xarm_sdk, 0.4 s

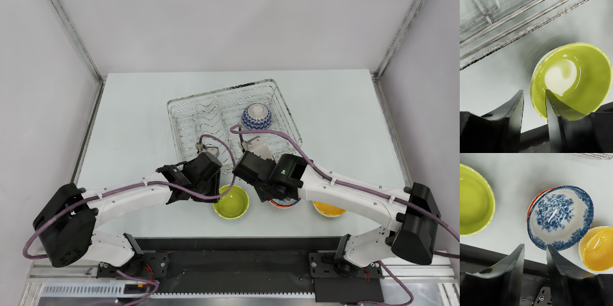R 182 -91 155, 54 3 -84, 39 -90 21, 27. L 196 75 68, 42 -28 -86, -19 -96 22, 25. Camera -176 -5 945, 51 3 -86, 1 -100 -3
right.set_servo_cartesian([182.3, -90.7, 155.2, 165.8, -29.9, 30.5])
right.set_gripper_position(259)
left.set_servo_cartesian([196.4, 74.6, 67.8, 165.9, -27.3, -4.7])
left.set_gripper_position(248)

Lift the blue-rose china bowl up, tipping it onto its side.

right.set_servo_cartesian([187.1, -86.3, 111.5, 162.2, -31.3, 31.3])
right.set_gripper_position(254)
left.set_servo_cartesian([199.3, 96.7, 115.1, 166.4, -27.5, -4.7])
left.set_gripper_position(254)
